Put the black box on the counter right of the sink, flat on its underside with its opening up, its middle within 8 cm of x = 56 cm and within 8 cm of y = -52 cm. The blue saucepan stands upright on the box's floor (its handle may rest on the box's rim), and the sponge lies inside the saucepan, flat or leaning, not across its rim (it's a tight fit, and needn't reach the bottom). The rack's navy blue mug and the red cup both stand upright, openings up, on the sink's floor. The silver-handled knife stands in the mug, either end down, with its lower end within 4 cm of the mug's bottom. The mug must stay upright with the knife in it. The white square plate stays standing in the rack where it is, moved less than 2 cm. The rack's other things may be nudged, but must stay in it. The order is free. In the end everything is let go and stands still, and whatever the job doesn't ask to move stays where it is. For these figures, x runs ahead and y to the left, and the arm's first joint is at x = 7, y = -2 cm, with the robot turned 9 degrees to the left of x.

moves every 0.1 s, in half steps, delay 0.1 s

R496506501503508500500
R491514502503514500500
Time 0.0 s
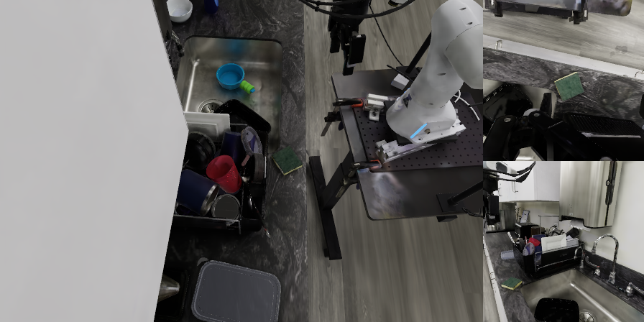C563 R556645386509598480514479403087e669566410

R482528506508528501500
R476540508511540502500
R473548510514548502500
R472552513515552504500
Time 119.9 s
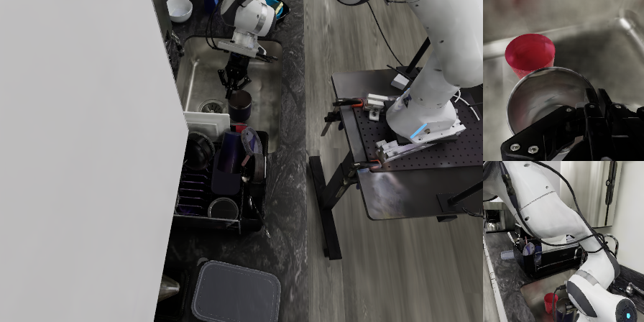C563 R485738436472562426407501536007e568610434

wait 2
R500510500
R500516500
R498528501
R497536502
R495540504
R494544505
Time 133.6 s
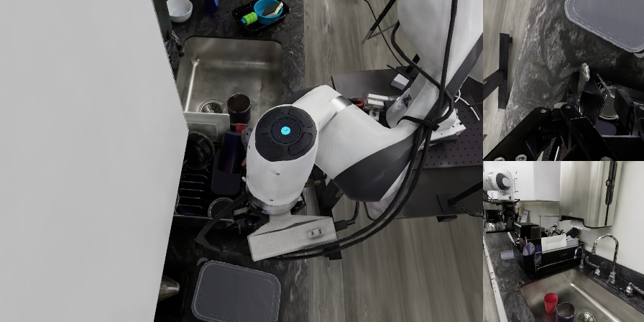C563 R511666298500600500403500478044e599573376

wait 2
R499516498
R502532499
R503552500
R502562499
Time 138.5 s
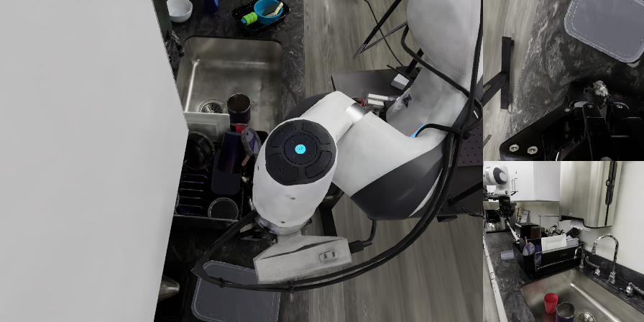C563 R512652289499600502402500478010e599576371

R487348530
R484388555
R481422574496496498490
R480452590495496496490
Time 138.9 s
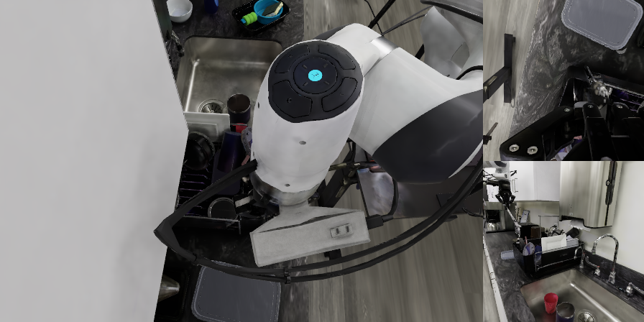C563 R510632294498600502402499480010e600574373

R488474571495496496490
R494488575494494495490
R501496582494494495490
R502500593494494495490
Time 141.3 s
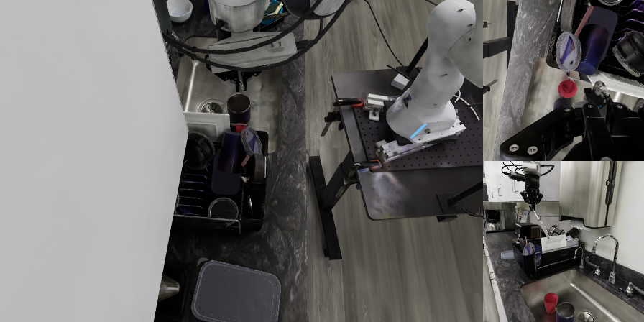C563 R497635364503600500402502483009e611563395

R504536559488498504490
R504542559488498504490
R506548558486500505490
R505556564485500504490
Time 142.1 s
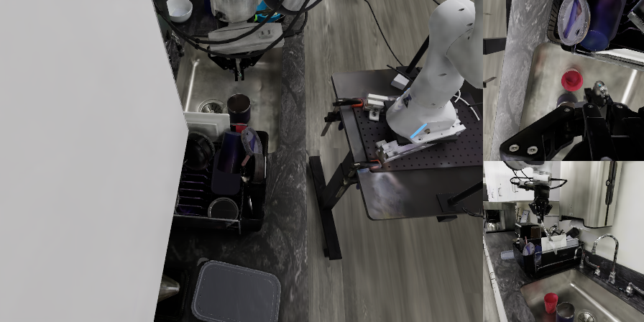C563 R496649382504600494401503486009e612563399

R508552544488500504490
R506556548488500504490
R502562549486500505491
R499572556486502505490
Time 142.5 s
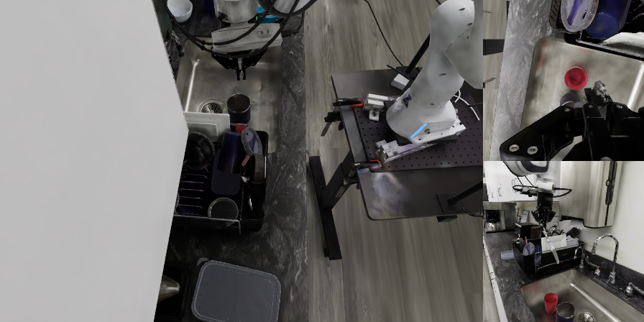C563 R498657390505599491401504487009e611563401

R498560547488502504490
R499564548488502504490
R497564550488502504490
R496572555486502505491
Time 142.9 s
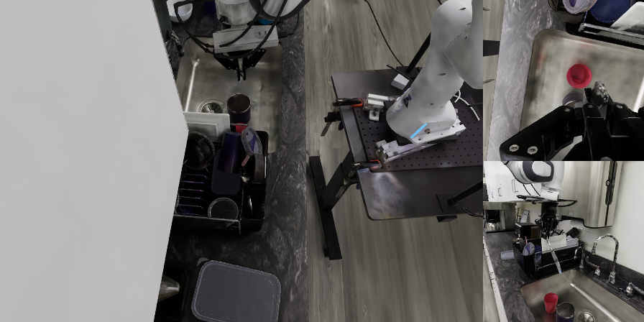C563 R498667397506599487401504489009e608564402

R498558547489502506491
R498564544489502506491
R497570540490502507491
R497578540490500507491
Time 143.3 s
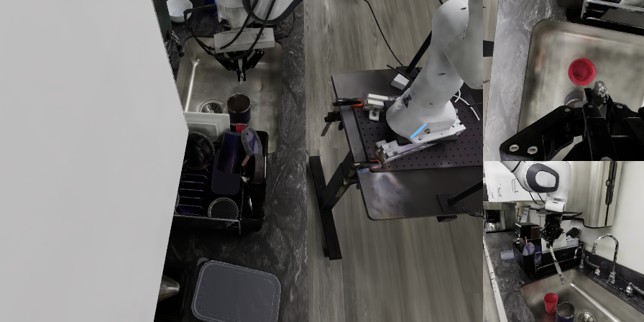C563 R498676404506599484400504491009e604566403

R499566536492500506491
R498564527494500505491
R496554515495500506491
R496550508495500506491
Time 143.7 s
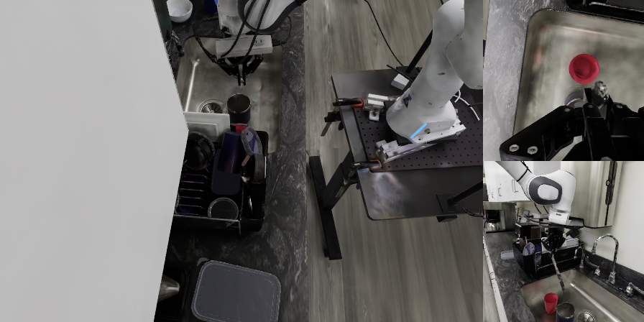C563 R498686408506598482400505492009e600568403

R499544506495500506491
R499536506495498506491
R499530506496498508491
R499524506496500508491
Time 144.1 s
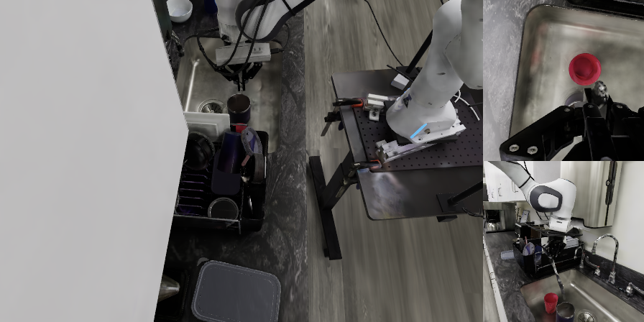C563 R497692409506598482400505491009e597569403

R499522506496500508491
R501522504495500506491
R501522504495498506491
R501518504495498506491
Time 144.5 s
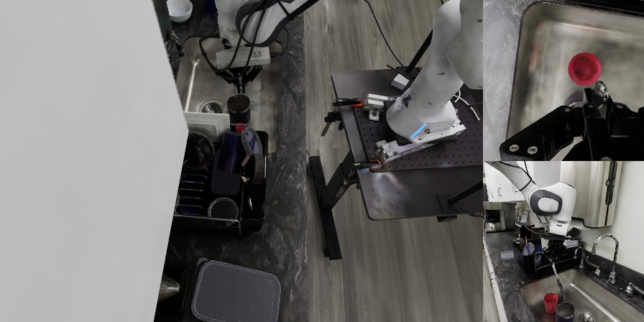C563 R497695409506598482400505492009e595570403

R501514504496500508491
R500508503496500508491
R500504503496500508491
R500502503495500506491
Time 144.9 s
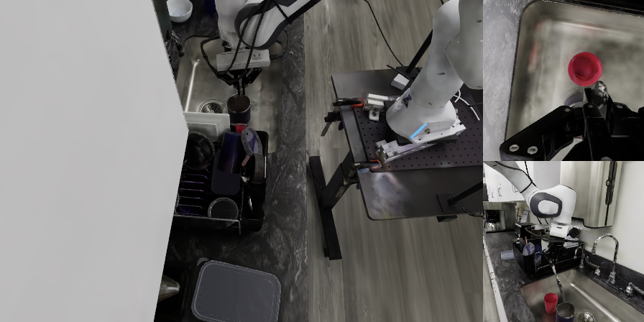C563 R497696409506598482400505492009e595571403

R501502502495500506491
R502502503496500505491
R504500502
R506496501
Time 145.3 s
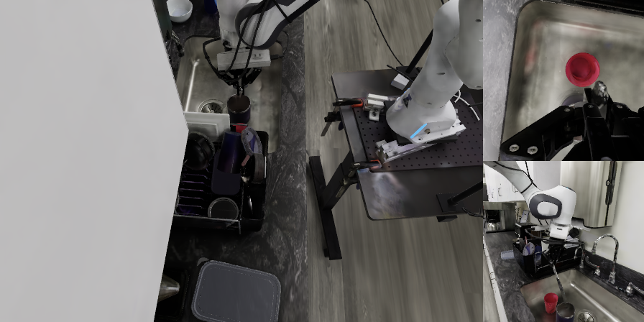C563 R497697410504598481400502492009e595571403

R503494498
R503492498
R503492498
R502496499
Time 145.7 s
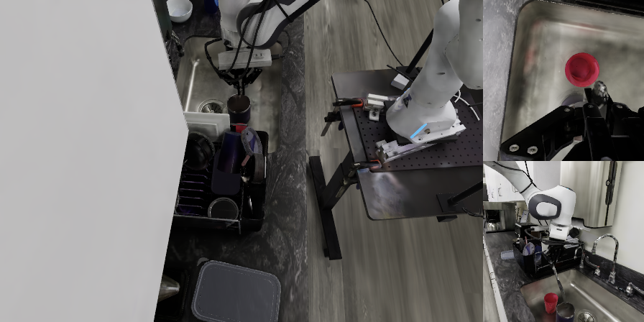C563 R497696409503598480400502491009e595570404

hold
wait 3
R498516504
R499530508
R498558514
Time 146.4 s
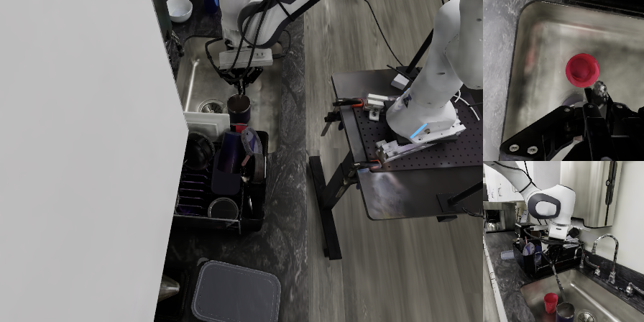C563 R498697409503598480400502492009e595571404

R494584519
R492604523
R488608524
R486584518
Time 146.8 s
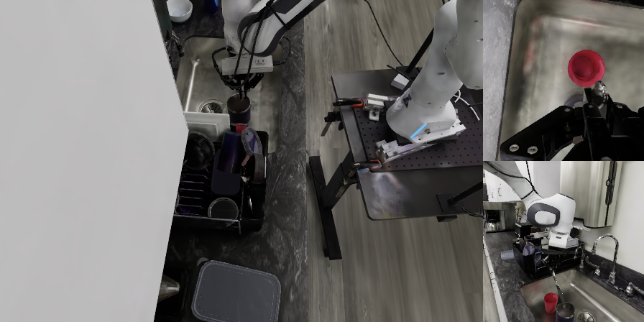C563 R499708412503598480400502492009e591573404

R485574516
R482560513
R480554513
R480544510
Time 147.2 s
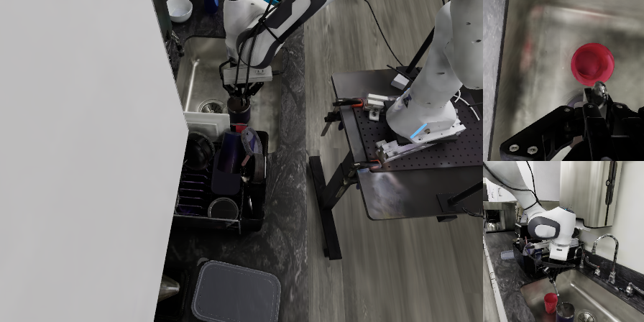C563 R499717414504598480400502492009e586577404

R479540508
R480536507
R480534507
R482528506
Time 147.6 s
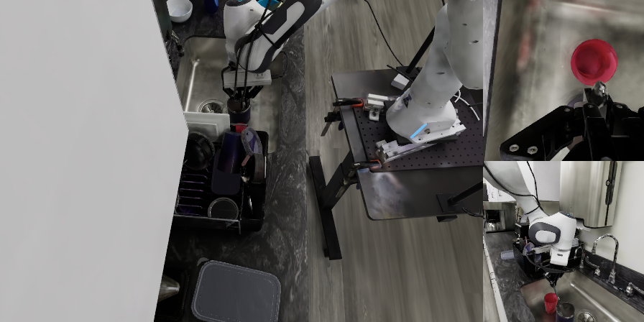C563 R499721415504598480400502492009e583579405

R482528506
R482528506
R482530506
R483532508
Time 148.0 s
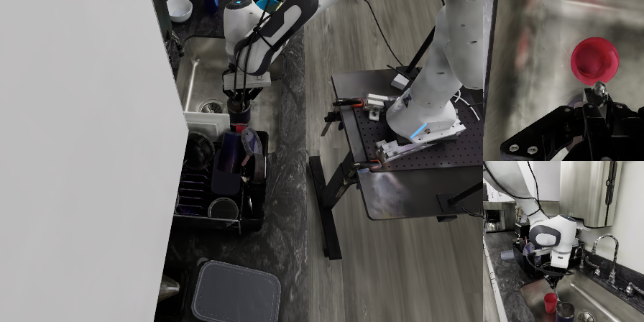C563 R499723415504598480400502492009e582581405

R482526506
R482522506
R482516503
R482512503
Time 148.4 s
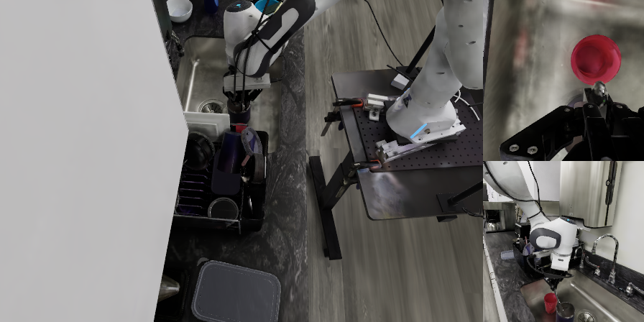C563 R499725415504598480400502492009e580582405

R484512502
R484512502
R487512502
R491510502
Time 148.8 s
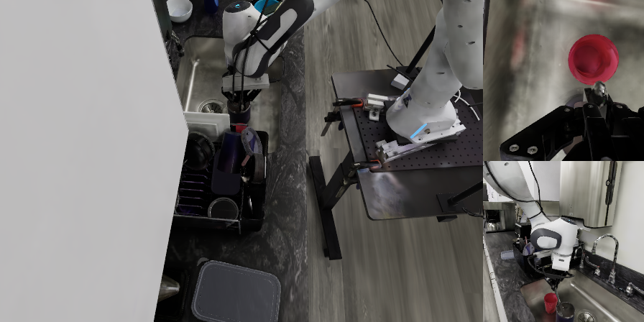C563 R497726416503598480400502492009e579583405

R494506502
hold
hold
R502496499
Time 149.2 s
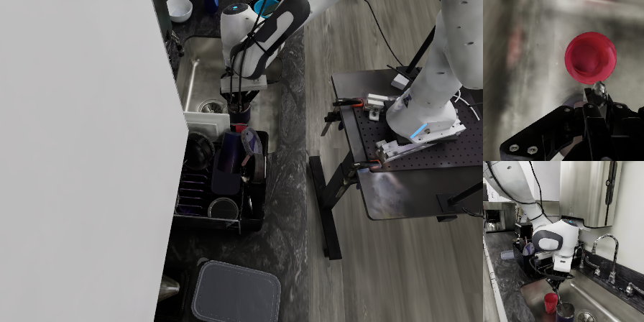C563 R496727416503598480400502492009e578584405

R503496498
R504496499
R504496499
R504496499
R504496499
R504496499
R504496499
R504496499
R504496499
R504496499
R504496499
R504498499
R504498499
R504498499500500500526
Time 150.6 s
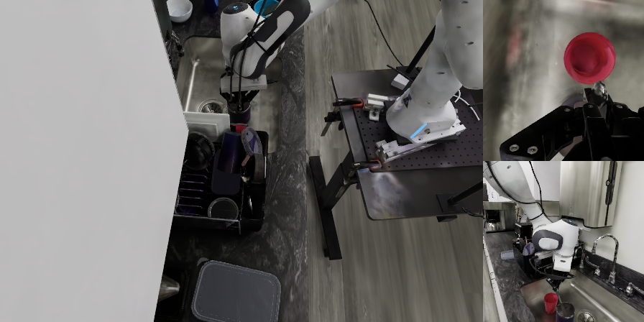C563 R496727416503598480400502492010e579583405

R503500500500500500526
R502500499500500500525
R500500500500500500515
R500502500500500500506
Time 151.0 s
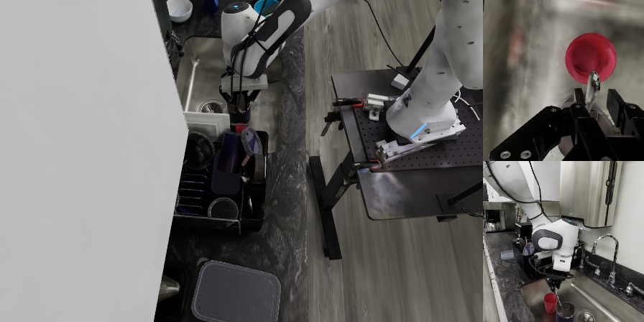C563 R497726416503598480400502492035e579583405

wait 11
R498482504
R497462510
R496418515
R499378518
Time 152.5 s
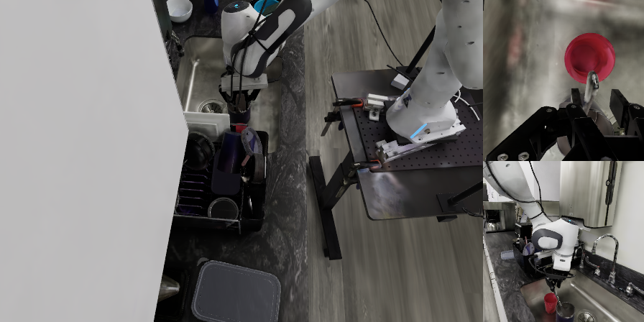C563 R496724416502598480400501492035e581581405

R502348516
R506334511
R509378506
R511428502504502495500
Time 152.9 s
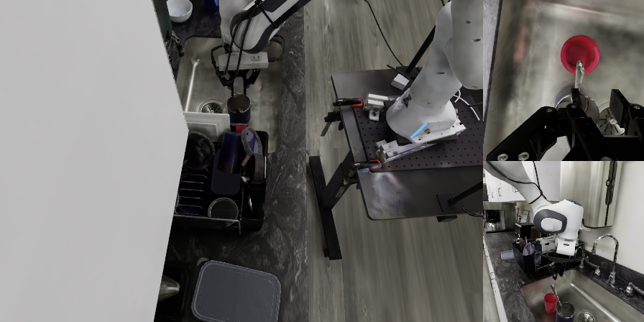C563 R495703418501598478400499491035e589575406

R511474502505502494500
R512502503507502492500
R512510506507502492500
R509508506508502494500
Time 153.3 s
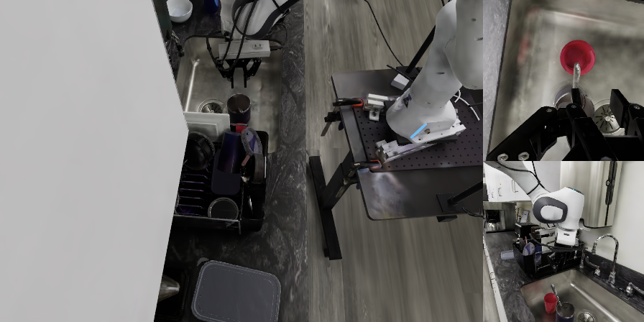C563 R496699418501597478400499491035e593572406

R504504505506502495500
hold
hold
hold
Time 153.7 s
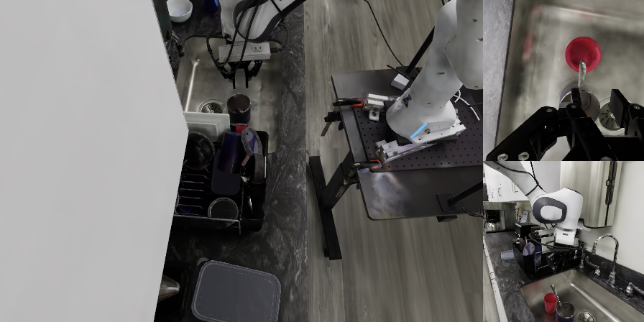C563 R497700418503598480400502491035e593572405

R497500502
R496500501
R496500501
R496500501
R497500500
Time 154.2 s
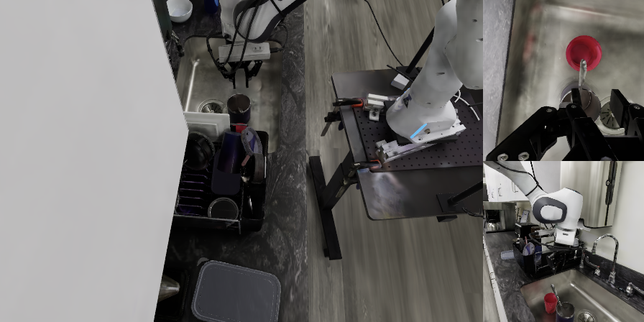C563 R497700418503598481400502492035e593572405

hold
hold
hold
hold
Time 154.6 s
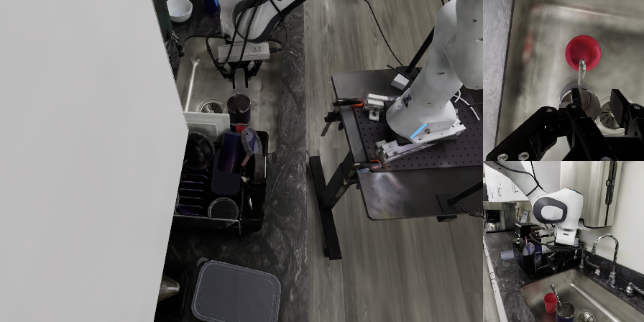C563 R496700418503598481400502492035e592572405

hold
hold
hold
hold
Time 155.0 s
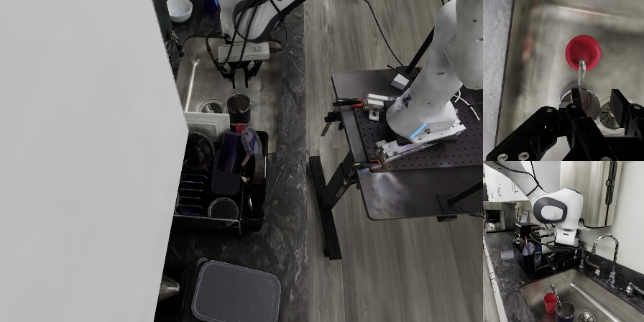C563 R496700418503598481400502492035e592572405

hold
hold
hold
hold
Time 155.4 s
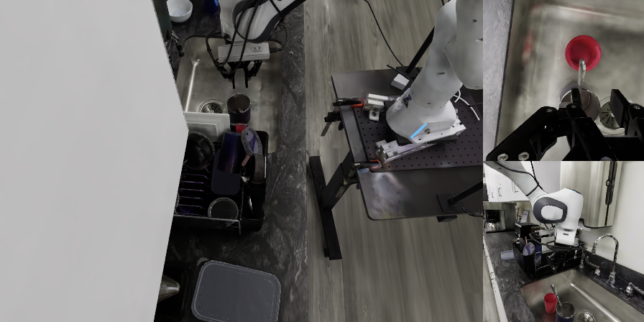C563 R496700418503598481400502492035e592572405

hold
hold
hold
hold
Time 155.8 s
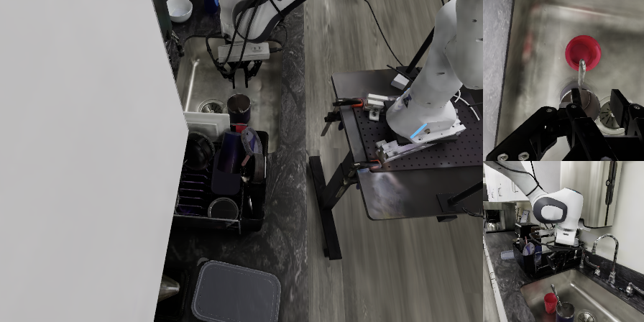C563 R496700418503598481400502492035e592572405

done
